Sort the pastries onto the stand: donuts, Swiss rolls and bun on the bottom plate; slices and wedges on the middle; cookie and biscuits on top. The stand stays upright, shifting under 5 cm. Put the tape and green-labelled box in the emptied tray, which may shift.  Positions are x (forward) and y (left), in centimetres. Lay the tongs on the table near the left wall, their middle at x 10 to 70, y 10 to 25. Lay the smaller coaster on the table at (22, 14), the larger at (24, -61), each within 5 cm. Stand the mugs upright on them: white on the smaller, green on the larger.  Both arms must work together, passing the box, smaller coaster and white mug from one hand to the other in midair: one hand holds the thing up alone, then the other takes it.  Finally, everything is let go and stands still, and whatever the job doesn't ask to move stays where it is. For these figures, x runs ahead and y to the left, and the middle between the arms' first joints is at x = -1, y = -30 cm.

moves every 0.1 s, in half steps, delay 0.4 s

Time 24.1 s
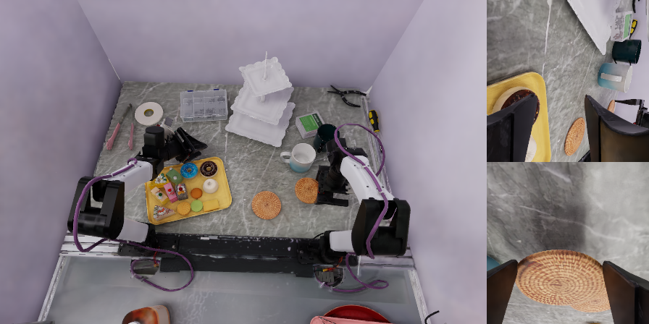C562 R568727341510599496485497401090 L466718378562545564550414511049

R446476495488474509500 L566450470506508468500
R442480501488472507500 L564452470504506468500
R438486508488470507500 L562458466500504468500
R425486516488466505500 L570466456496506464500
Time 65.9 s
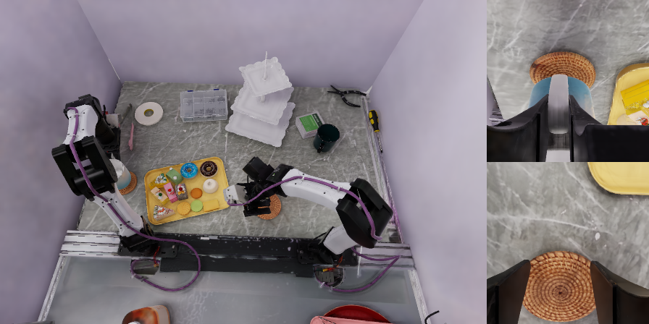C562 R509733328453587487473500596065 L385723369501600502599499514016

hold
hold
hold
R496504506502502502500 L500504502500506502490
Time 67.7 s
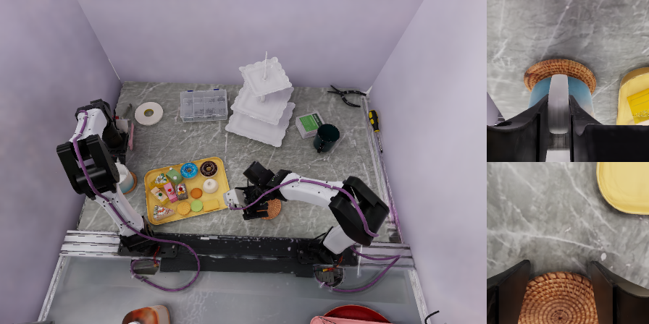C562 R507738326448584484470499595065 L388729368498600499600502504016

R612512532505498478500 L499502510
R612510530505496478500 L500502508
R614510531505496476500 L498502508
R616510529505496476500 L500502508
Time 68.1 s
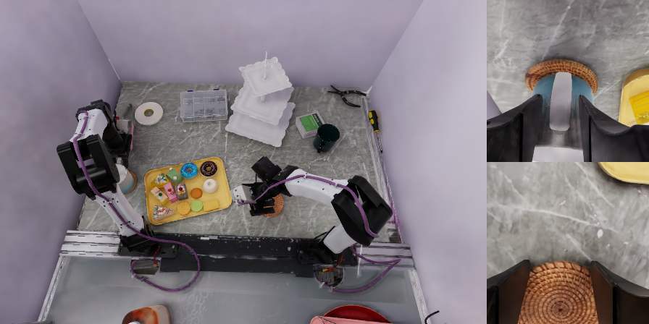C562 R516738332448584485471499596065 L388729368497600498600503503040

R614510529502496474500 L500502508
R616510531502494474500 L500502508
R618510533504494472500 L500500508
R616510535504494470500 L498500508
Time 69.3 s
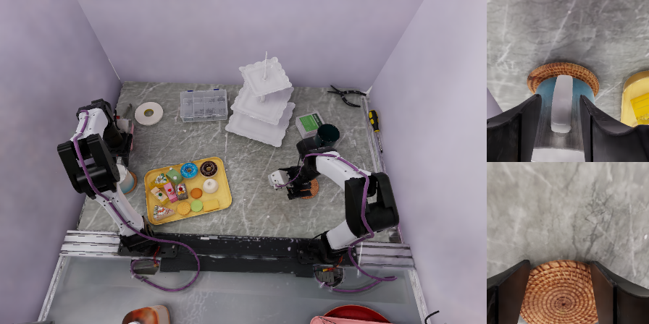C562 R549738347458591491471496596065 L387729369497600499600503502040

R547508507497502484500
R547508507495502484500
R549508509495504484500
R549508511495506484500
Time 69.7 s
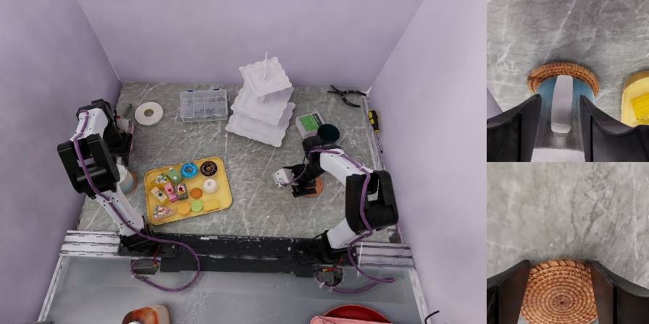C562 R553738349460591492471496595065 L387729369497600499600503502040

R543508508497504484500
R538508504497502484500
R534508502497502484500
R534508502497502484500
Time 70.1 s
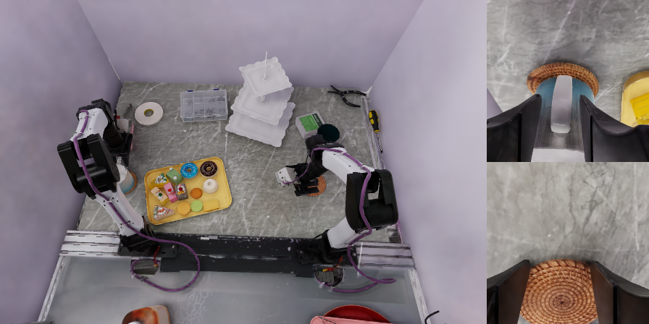C562 R555739350461592492472496596065 L387729369497600499600503502040

R534506502497502484500
R534508502497502486500
R530506502497502486500
R524506501497502488500
R518506497497500490500
R516506497498500492500
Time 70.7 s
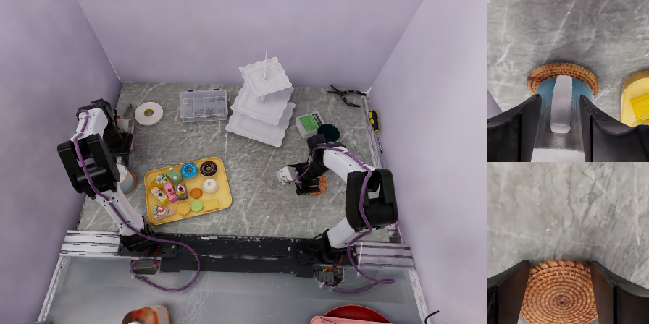C562 R557739351462592492472497596065 L387729369497600499600503502040

R512504495498502494500
R510504495
R508504496
R506504496
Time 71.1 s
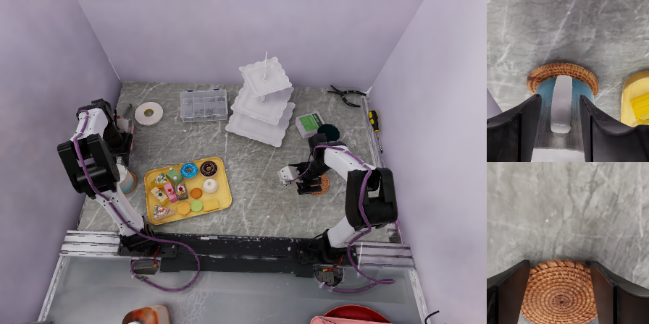C562 R559739351464593492472497596065 L387729369497600499600503502040

R504504496
R502504496
R502504496
R502504496
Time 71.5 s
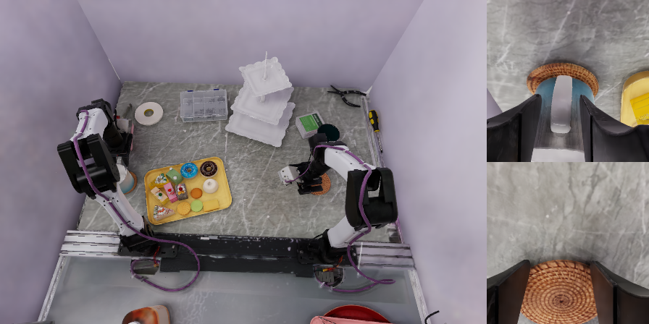C562 R560739351466594492472498596065 L387729369497600499600503502040

R502504496
R502504496
R502504496
R502504496
R502504496
R500502494 L502496504
R498500492496502500500 L504492508496498498500
R493496488494502498509 L506484526
R489492487494502498509 L508478538494498498500
R485482481492502500512 L515474547496502496500
R479472475490502503506 L521470549496504494500
R473452480490504507505 L532456530501512490505
R469434488495506510500 L541444512507518486505
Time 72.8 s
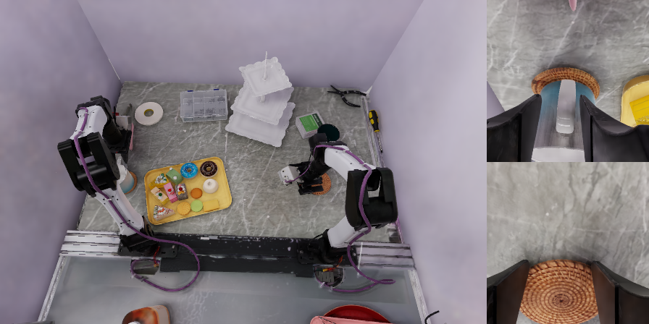C562 R561739352469595493472498596073 L386728374496600501600504502040

R471416514499518512495 L554430469515526479511
R476406531501528514495 L561412444523532477508
R483406551503536516486 L560408424531532476513
R487412559503540518490 L555416419533530478508
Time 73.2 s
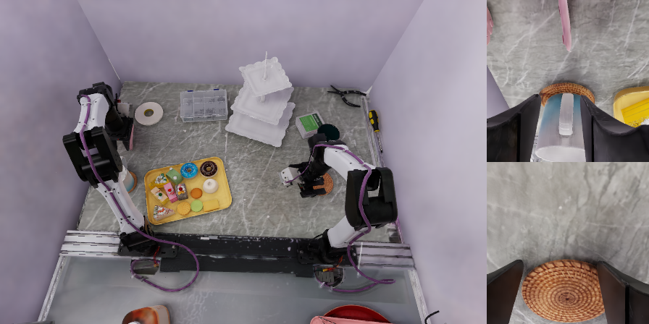C562 R562737350472595488473504596080 L389723384499600504600501497044

R491428553499540520492 L549444421529528478505
R491440553495542522489 L542470425525524479508
R489444557497542524489 L542484427525524479508
R487442559500540526492 L542488433527522480506
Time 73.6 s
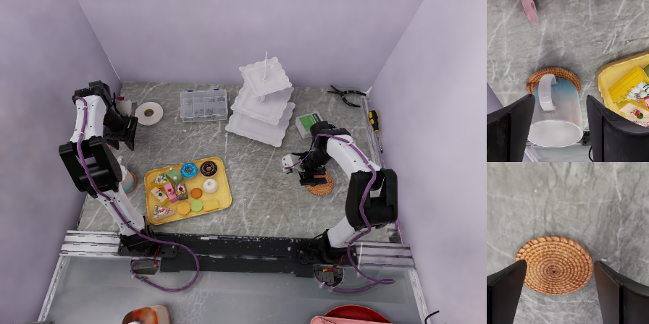C562 R563725359471596496485499599065 L397711376510598516598493483058

R492444565502540526489 L546488435531524484507
R494446568502540526490 L549490439535524484507
R494450566502540526493 L549496443533524486505
R498454568502540528495 L549502447533522486505
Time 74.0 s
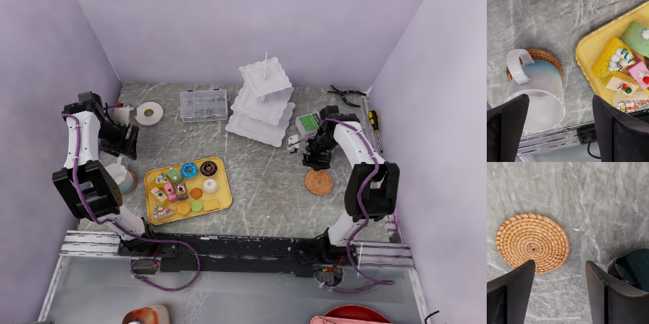C562 R567719369470595503505499600054 L402708364521595523595485473066

R500456568502538528495 L549508451533522486505
R504456574504538528500 L551514451533522486500
R508462576506538528500 L550518457535522488500
R508468574506538528500 L550520463537524490500
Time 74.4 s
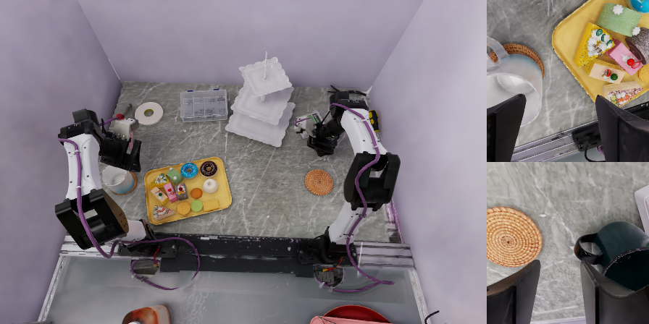C562 R573715380468594510524498597043 L408706354529589534591485462073

R508472576508536530500 L550522467538524492500
R495472556508526528500 L539516480530520492500
R497476556507524526500 L535524486530520492500
R497478554509522525500 L531532490530520492500
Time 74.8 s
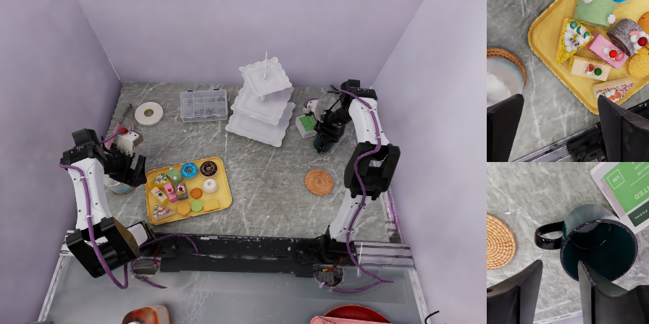C562 R581714392468593517542498591040 L415709346536582544587487453076

R499478560511520525500 L533542486530520492500
R495480550511516523500 L529532490528518494500
R488476541511512521500 L524528497526516496500
R480472535511508521500 L520530499522514495500
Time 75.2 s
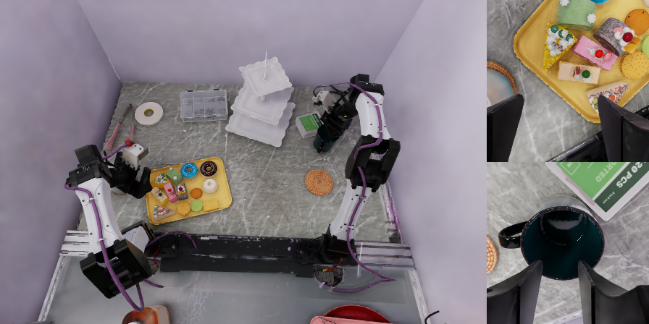C562 R587715400467592522554499584040 L419712342541575551583492445076

R476468533513506519500 L518534497518512493500
R476470529513504519500 L518530497516510493500
R475470523511504519500 L518524497514510495500
R471470524511502519500 L516518497512508495500
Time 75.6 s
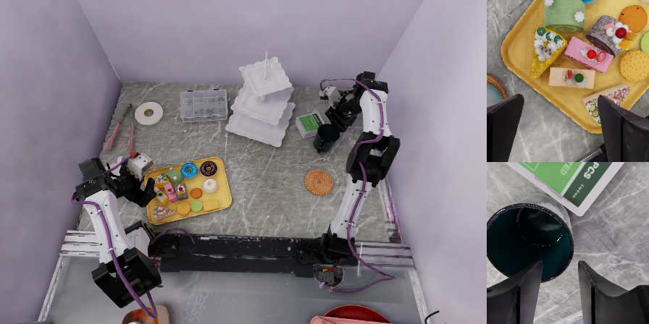C562 R592717405468591525561500580040 L422717340545570556579497439076

R469466524513500519500 L514516497510506495500
R465466518511500519500 L514520495508502494500
R465466516511500519500 L516524493506502492500
R465466516511500517500 L514520493506502492500
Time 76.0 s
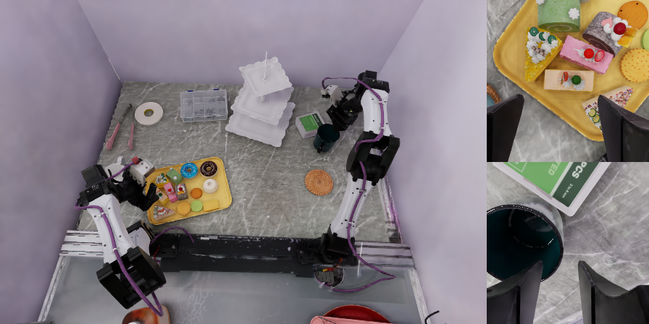C562 R593718406468591526562500578040 L423720339547567557577500436076

R465466516511498517500 L512514495506502492500
R467468514511498517500 L512510497506502494500
R471474510509498514500 L514510497504504494500
R476482505505498512500 L516512497504504494500
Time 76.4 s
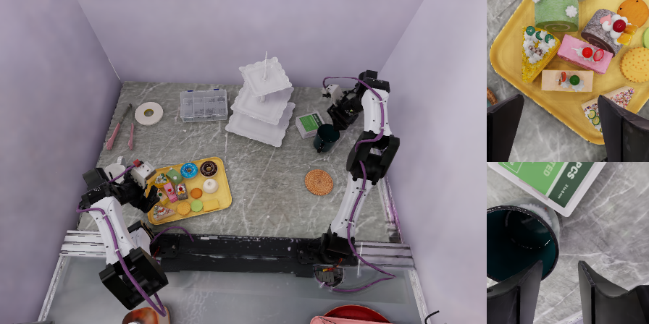C562 R593717407467591526563500578040 L423722339548566558577500436076

R484484503504498506500 L516510497504502494500
R492486502 L514508497504502494500
R498490500 L508502500
R500492500
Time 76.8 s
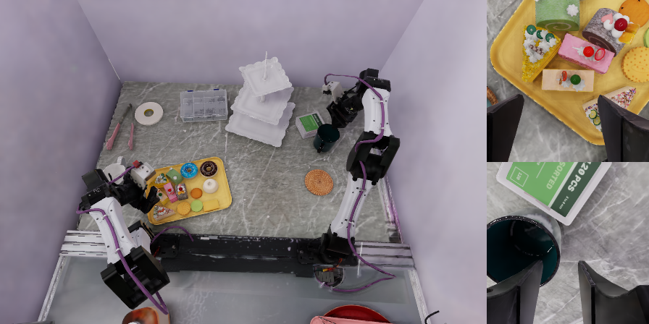C562 R591715408462588529563502577040 L423722339548566558577500436076

R500492500
R500492500
R500492500
R500494500
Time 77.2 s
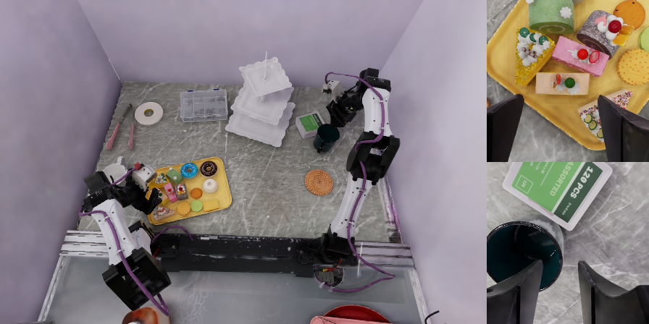C562 R590715409460587530563503578040 L424723339550563559576500436076

R500492500
R500494500
R500496500
hold
hold
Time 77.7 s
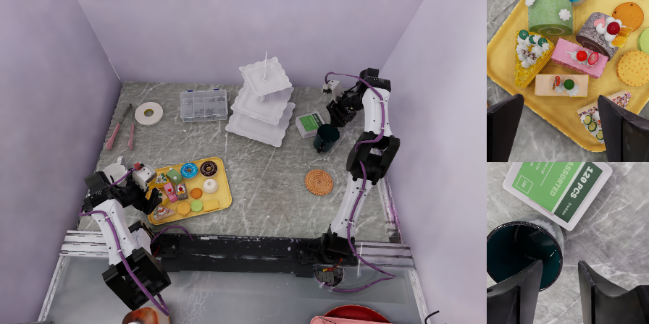C562 R590714409460587530563502578040 L425723339550563559576500435076

hold
hold
hold
hold
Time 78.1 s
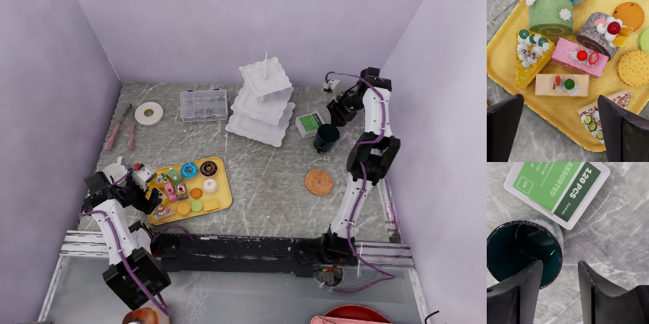C562 R590714409461587531563501578040 L424723339550563559576500436076

R502504500
R502504500
hold
R502508506502500500500 L498502502
R503514512506500500500 L496504506502500504500
R501532514 L497514510
R499550510504498500500 L497522514504502506500
R496558506 L497532512
R496552504500498500500 L497534510
R496538506 L495526510
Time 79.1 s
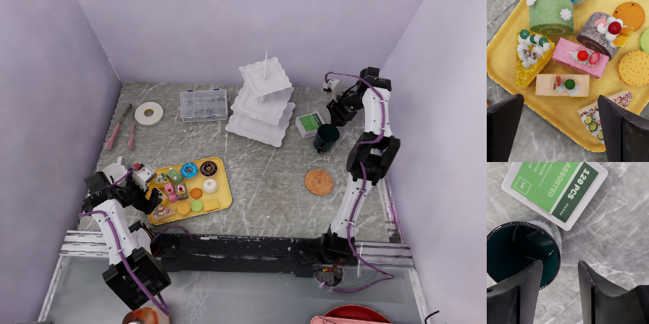C562 R590715410461586532563500578040 L424724339550563560576500436076

R498530506 L495522510500498502500
R498532500 L497518512
R498534496 L497520510498496502500
R500528494498498500500 L500518508
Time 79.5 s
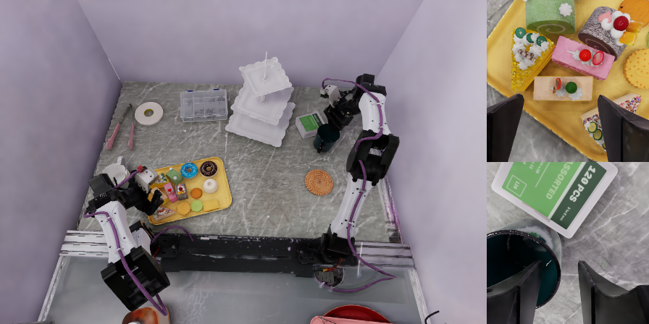C562 R589722409461587531563501578040 L425729340550562560576502435076

R500520498 L500516508
R500516496 L500512508500498504500
R500516496 L500508508
R500514494 L498506506498500504500
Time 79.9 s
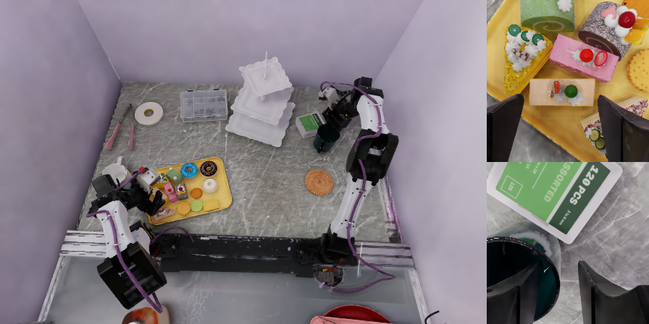C562 R589725409461587531563501578040 L425732340551562559576499435076

R500512496 L496504504
R500510496 L494504504
R500510496 L494502502
R498510496 L494502502
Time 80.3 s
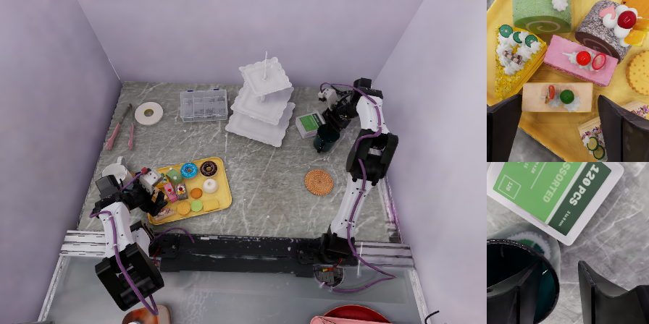C562 R589726409461587531563501578040 L427734340552562558575499434076

R500506498 L494502502
L494502502
L496502502
hold
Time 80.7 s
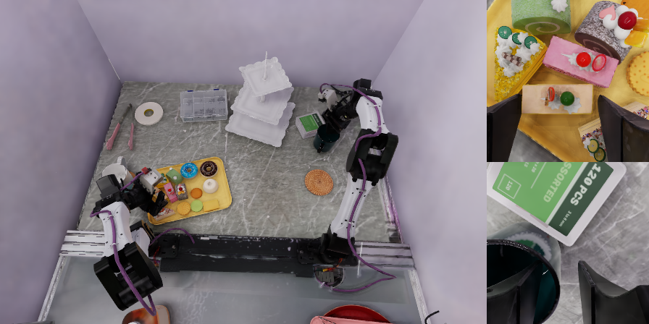C562 R589727409461587530562501578040 L427734341552562558575499434076

hold
hold
hold
hold
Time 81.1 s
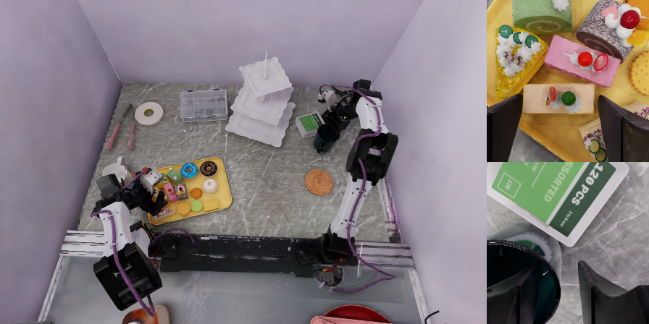C562 R589727409461587530562501579040 L426735341551563558575499434076

hold
R498500498498500502461 L500498500502500500475
R500500498498502502461 L500498500502500500475
R500500498498502502476 L500498500502500500482
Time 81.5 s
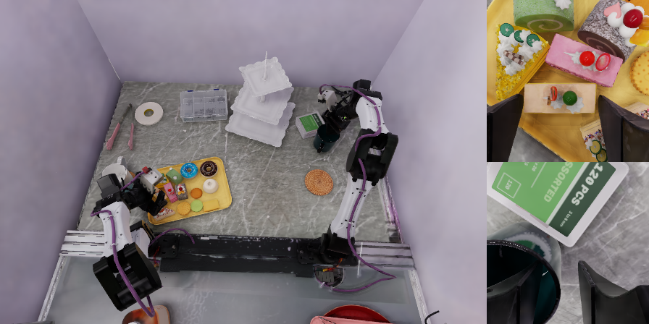C562 R589727409461587530562501579040 L426735341550564558576499435076

R500500500498500502494 L502500500500500498491
R500500500500500502494 L502500500500500498491
R500500500500500502494 L502500500500500498492
hold
